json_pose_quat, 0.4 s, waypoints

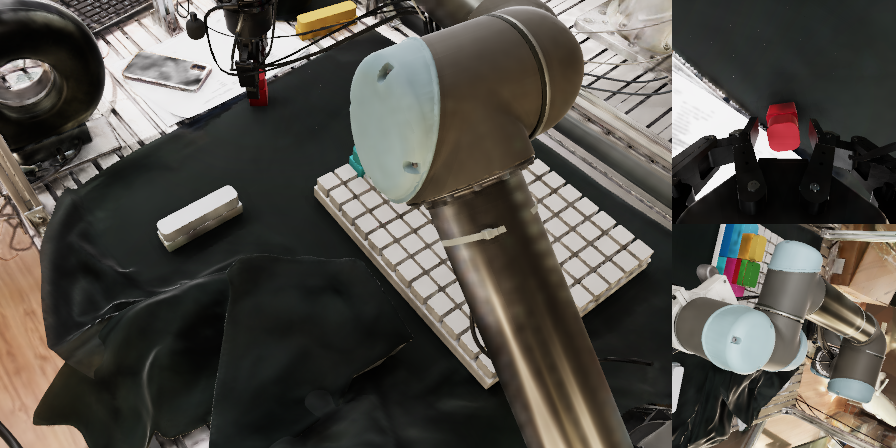R 834 -40 40, -1 0 -100, -70 71 1, 56. Camera 133 387 716, 45 -40 -80, -65 -76 2
{"arm": {"position": [0.834, -0.040, 0.040], "rotation": [0.003, 0.379, -0.926, -0.003], "gripper": 0.056}}

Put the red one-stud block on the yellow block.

{"arm": {"position": [0.834, -0.041, 0.027], "rotation": [0.001, 0.378, -0.926, -0.001]}}
